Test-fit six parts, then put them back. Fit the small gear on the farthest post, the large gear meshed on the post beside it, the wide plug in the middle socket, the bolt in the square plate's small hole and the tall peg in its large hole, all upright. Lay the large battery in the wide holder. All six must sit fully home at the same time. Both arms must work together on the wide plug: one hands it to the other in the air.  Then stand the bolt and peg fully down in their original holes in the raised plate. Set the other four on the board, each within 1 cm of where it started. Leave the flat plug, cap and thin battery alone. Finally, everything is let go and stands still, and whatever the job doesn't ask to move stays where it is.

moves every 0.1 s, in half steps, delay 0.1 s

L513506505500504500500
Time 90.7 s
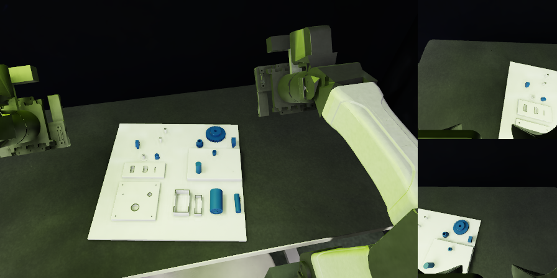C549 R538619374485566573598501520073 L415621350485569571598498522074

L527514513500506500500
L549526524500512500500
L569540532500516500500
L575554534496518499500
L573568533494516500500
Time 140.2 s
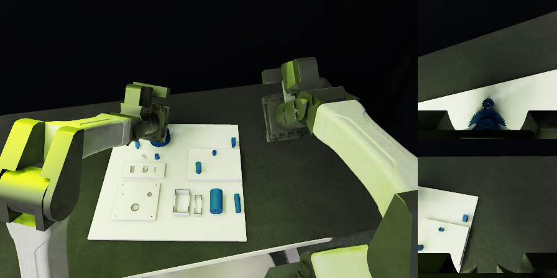C549 R540638368487577562598501519029 L464665395519566573597500475030

L500510500
L500514500
L500516500
L500516500
L500512500
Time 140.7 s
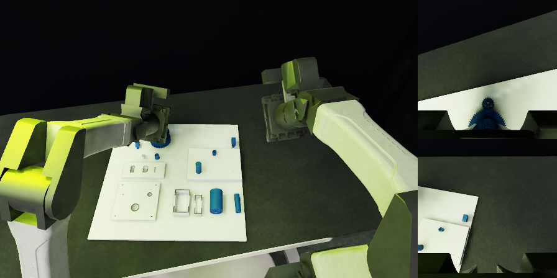C549 R540638368487577562598501519029 L464667395519567572597500475030

L500508500
L500506500
L500506500
L500504500
hold
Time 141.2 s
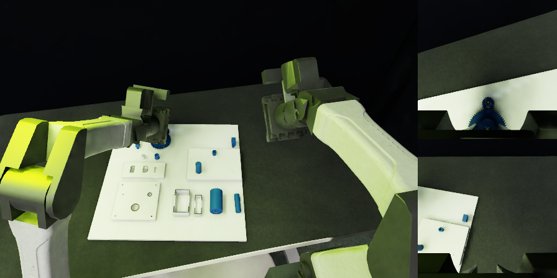C549 R540638368487577562598501519029 L464668395518566573597500476030

hold
hold
hold
L498494499500500500514
L498486499499500502514
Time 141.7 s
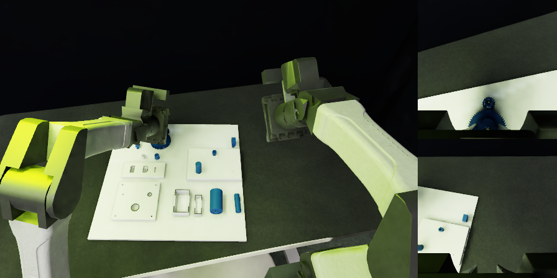C549 R540638368487577562598501519029 L463668395518566573597499477030

L499468497499500502514
L500448496
R487508506498498499500 L500432496
R473516509496494499500 L500410500
R450530517494488498500 L494408498507500499500
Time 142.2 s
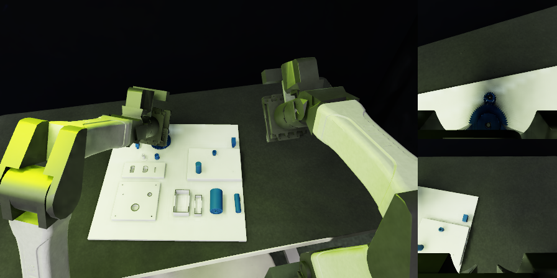C549 R538638368487578562598501520029 L463668394516570570597500477043

R433542527493484497500 L488412491508498497500
R426546533491484496500 L484426485508496497500
R450530529494490498500 L486444486505496498500
R451526530496492499500 L470456467501492498500
R444528532497490497500 L458462449498486499500
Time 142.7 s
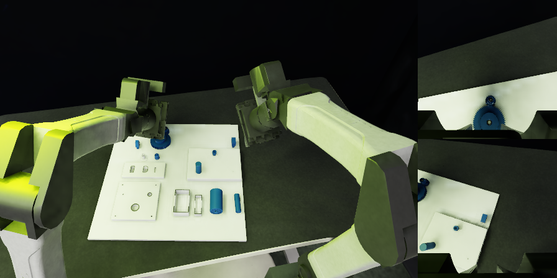C549 R526646371481582554595501532029 L461660393516567572598499479043

R431538537495486496500 L446460435498484499500
R439538528494486498500 L455454450500486500500
R443540525494488498500 L453448451503484499500
R442538526494486498500 L451450446503482499500
R428542534494484498500 L442454429498480499500
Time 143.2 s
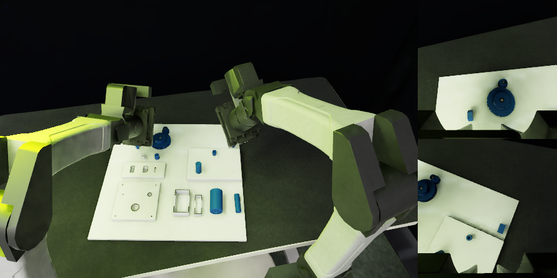C549 R515652376479585548591500540029 L452657382509569572599499489043

R443536525494486498500 L453460445498484499500
R459530516494490498500 L452460447500484500500
R474522511496492499500 L451462439498484499500
R473520513496492499500 L442464423496480499500
R480520507496494499500 L455466441498484499500
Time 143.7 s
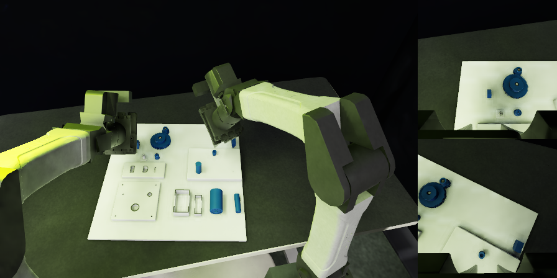C549 R507656379477586545589500546029 L444654372501570571600499499043

R486530503496494499500 L454466443498484499500
R490536498 L454468438496484499500
R494544500 L445472422494482500500
R497544497 L454474437496486500500
R499550491494496498500 L456472437496486500500
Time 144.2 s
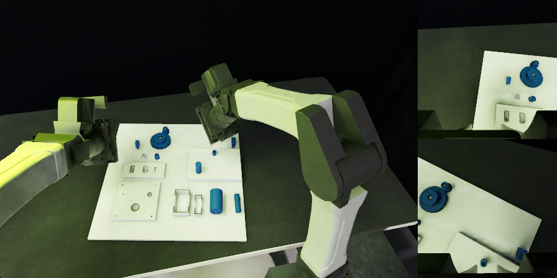C549 R504658381476585546588500547029 L432649361492571570599499512043

R500552489493496497500 L456474433496484499500
R500554489493496497500 L446476418494482498500
R500548489493496497500 L458478434494486500500
R501546487494496498500 L459478434494486500500
R500542489494496498500 L458480432494486500500
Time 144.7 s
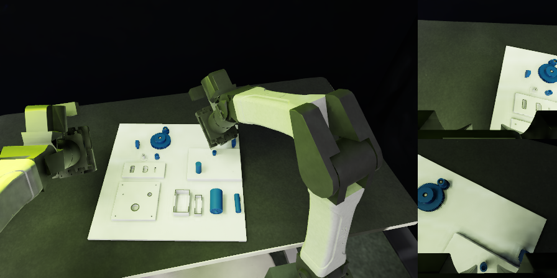C549 R504662381476586545588500547029 L423645351485572568597499523043

R500542489494496498500 L451478418492484499500
R500538489494496498500 L460480432494488498500
R501536487494496498500 L466480435494490498500
R501534486493496495500 L464486428493490497500
R501534486493496495500 L458484416490488498500
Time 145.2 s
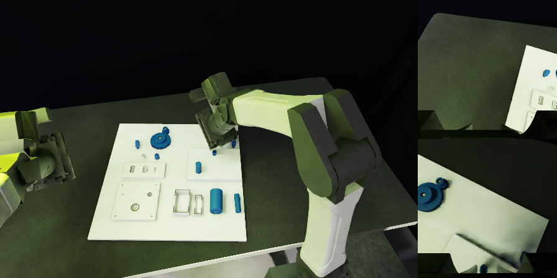C549 R504664382475585546588500547029 L413642341476573564593499536043

R503532486493496495500 L469486432492492499500
R503532486493498495500 L479486440494496500500
R503528488493498497500 L485488445493500497500
R501518492 L484488444494500498500
R500506496 L482486448494498498500
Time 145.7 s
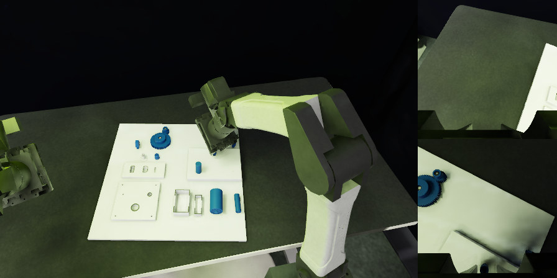C549 R504667380476587543588500548029 L405640331470575560589500545043

L491486458
L498486467496504499500
L500484472
R499496502 L501482477500504500500
R499496502 L500480478
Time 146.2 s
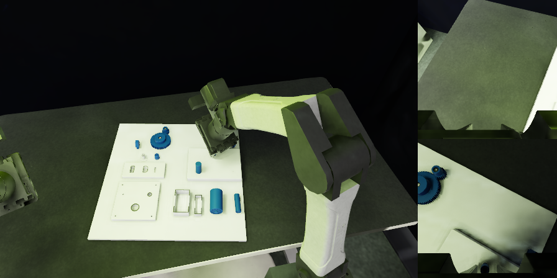C549 R504668380476587542588501548029 L401640324468577555587500550043

R499496502 L499478480502504501500
R499496502 L499478480502504501500
R501496503 L502478484
R499496502 L504478489504506501500
L507476492504506501500
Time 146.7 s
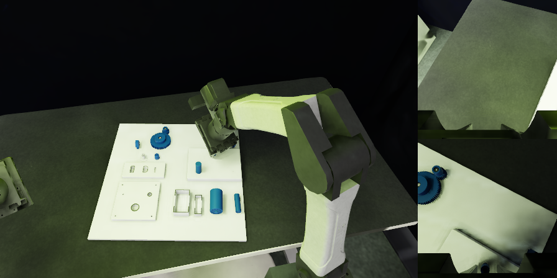C549 R504668380476587542588501548029 L399640322467578554586501551043

L509476495504506500500
L509478495504506500500
L508476497506506502500
L507478499506506502500
L504482501504504501500
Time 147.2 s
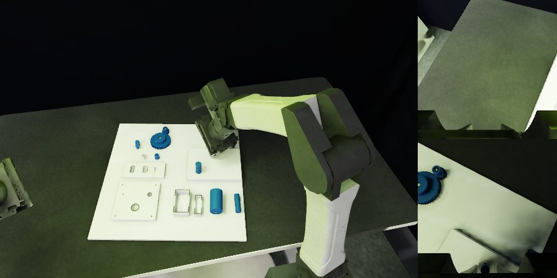C549 R504668380476587542588501548029 L400638321468577555587500550043

L501490503
hold
L501504498
L501506498
L500504500
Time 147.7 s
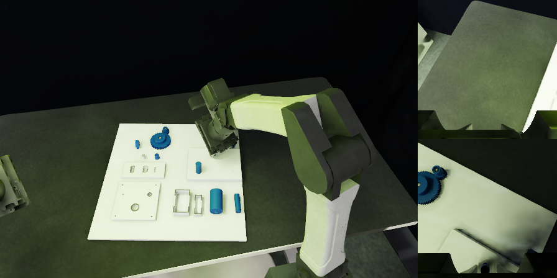C549 R504668380476587542588501548029 L400636321469576557587500549043

L498504499
L498504499
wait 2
R501496503502500501471
R501496503502500501471
R499494502502500501484
R501492503503500499491
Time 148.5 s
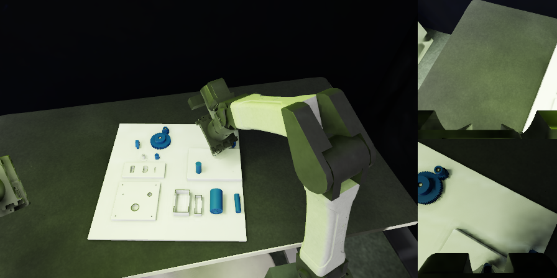C549 R504668379475587542587502548010 L400636321469576556587500549043

R501472503501500498491
R501450503501500498491
R501430503
R504420501
R504440500
R510468491
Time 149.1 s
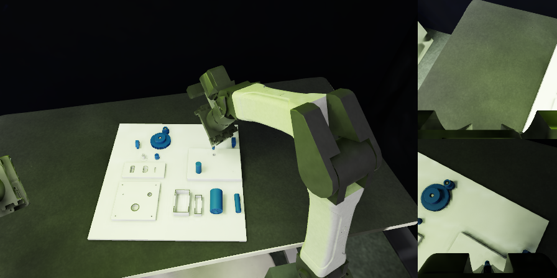C549 R502656382473585545587502549010 L400636321469576556587500549043

R505486476492498493491
R499488470490496492491
R473464455490488492491
R451442444490480492491
R438448434491476490491
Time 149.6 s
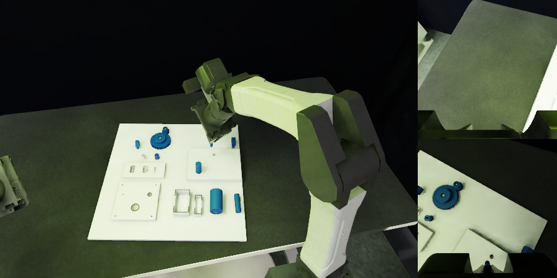C549 R498651377473587541585501553010 L400636321469576556587500549043

R440468429489474489491
R451494424486476486491
R457510425485478483491
R455512430485478483491
R449516434487476484491
